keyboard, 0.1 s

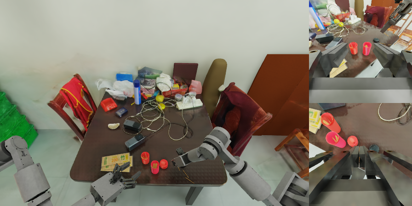R 114 767 366, -18 92 34, 90 1 44, 1. L -107 728 309, 57 45 69, 77 0 -64, 60. Base. Camera 900, 0 68 73, 100 0 0

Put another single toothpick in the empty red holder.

R> a6 r1 w2 i1 L> z2
